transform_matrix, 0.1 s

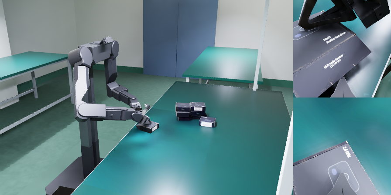R 436 -74 50, 52 62 -59, 77 -64 0, 0. L 344 -35 20, 52 -73 -45, -81 -58 0, 0. Camera 998 -1660 851, -33 88 -34, 94 35 0
right matrix: 0.376 0.767 0.520 0.436 0.450 -0.641 0.622 -0.074 0.810 0.000 -0.586 0.050; gripper: 0.000
left matrix: 0.263 -0.811 0.522 0.344 -0.360 -0.585 -0.727 -0.035 0.895 0.003 -0.446 0.020; gripper: 0.000

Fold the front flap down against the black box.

right matrix: 0.392 0.757 0.523 0.436 0.456 -0.654 0.604 -0.081 0.799 0.002 -0.601 0.044
left matrix: 0.267 -0.811 0.521 0.353 -0.365 -0.585 -0.724 -0.036 0.892 0.004 -0.452 0.018
